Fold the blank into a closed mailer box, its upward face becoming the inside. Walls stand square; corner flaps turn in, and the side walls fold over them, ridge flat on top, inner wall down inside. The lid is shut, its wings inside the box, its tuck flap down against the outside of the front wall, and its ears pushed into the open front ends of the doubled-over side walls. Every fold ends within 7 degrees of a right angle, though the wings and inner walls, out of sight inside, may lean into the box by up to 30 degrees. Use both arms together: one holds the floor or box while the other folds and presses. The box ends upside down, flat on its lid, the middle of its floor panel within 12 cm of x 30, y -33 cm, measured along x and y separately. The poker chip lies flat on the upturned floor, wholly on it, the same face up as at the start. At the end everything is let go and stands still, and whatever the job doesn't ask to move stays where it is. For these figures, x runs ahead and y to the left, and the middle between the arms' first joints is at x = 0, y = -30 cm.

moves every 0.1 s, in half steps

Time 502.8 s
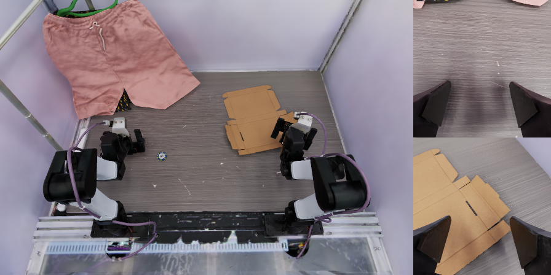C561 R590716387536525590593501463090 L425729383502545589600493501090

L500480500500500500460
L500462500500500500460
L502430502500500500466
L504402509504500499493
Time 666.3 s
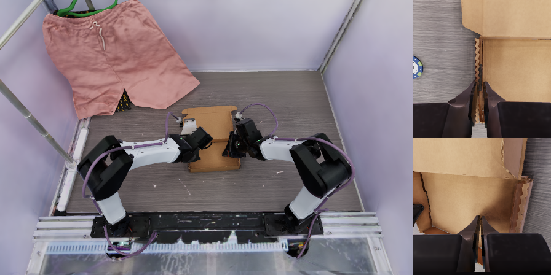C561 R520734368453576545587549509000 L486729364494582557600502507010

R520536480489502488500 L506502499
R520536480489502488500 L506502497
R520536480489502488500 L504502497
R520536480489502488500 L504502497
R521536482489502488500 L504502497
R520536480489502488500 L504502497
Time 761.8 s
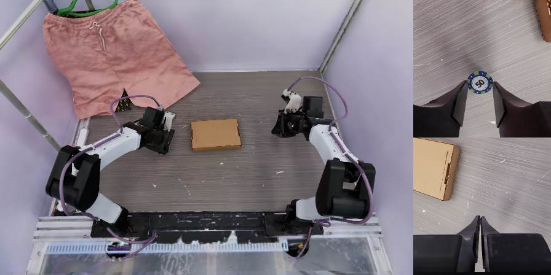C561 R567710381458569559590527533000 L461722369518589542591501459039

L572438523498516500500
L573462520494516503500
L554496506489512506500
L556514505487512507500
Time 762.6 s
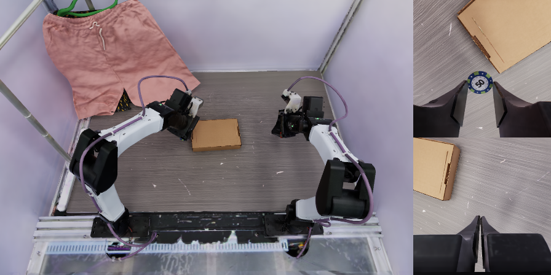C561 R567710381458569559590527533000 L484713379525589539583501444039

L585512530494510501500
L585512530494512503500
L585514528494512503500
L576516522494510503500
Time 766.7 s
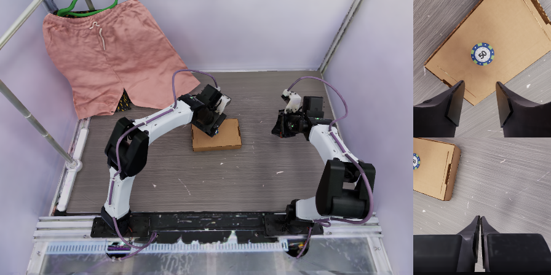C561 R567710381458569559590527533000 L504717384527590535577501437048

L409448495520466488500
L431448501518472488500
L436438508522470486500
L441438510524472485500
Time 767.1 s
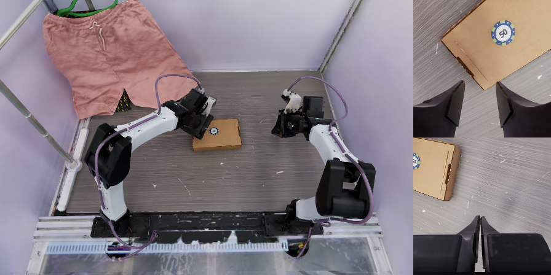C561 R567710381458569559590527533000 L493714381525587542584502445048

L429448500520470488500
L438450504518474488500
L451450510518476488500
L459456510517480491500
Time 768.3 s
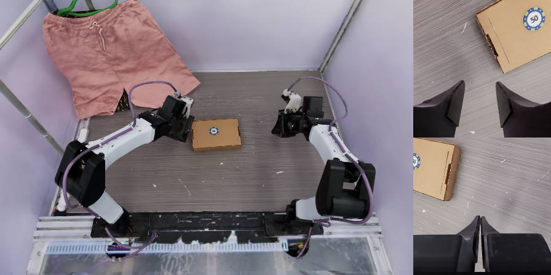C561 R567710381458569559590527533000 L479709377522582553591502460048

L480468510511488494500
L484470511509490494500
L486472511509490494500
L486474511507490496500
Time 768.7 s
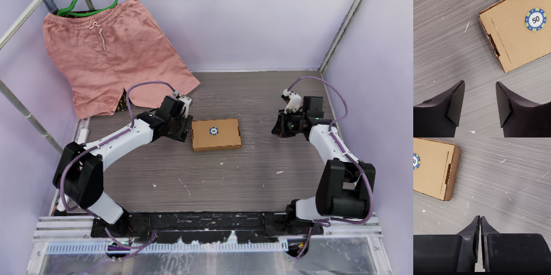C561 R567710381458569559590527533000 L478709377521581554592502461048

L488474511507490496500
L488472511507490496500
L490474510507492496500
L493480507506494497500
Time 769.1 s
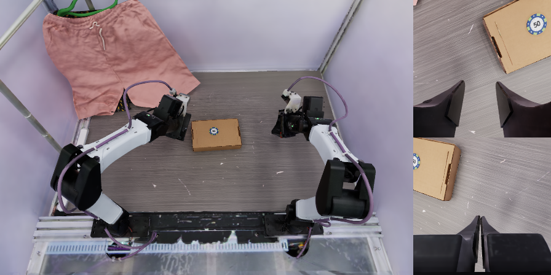C561 R567710381458569559590527533000 L477706378521580557593502464048

L497490505
hold
hold
hold
R500500500500500500540
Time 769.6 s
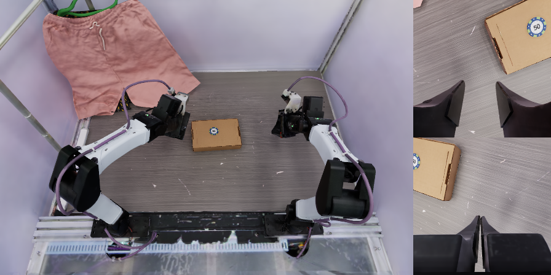C561 R567710381458569559590527533004 L476706378520579558594502465048

R500502500500500500540
R500500500500500500540
R500500500500500500512
R500500500500500500508
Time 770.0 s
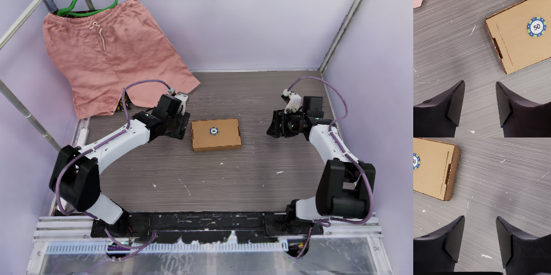C561 R567710381458569559590527533048 L476706378520579558594502465048

hold
hold
hold
hold
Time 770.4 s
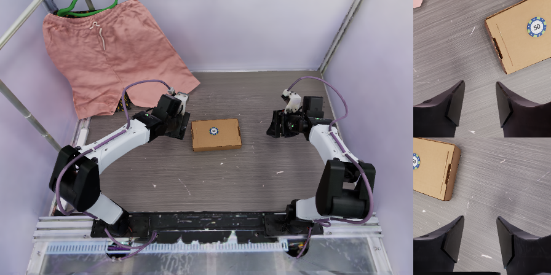C561 R567710382458569559590527533049 L476706378520579558594502465048

hold
hold
hold
hold
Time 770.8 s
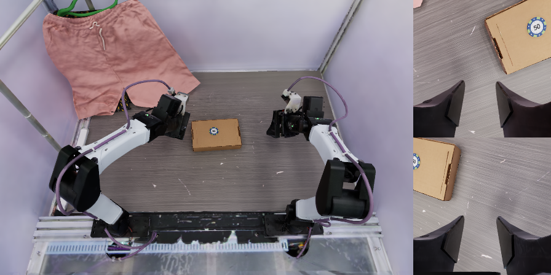C561 R567710382458569559590527533049 L476706378520579558594502465048

hold
hold
hold
hold
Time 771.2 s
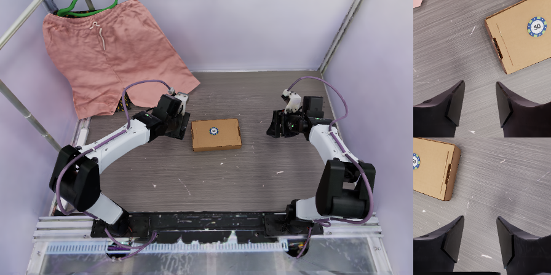C561 R567710382458569559590527533049 L476706378520579558594502465048

done
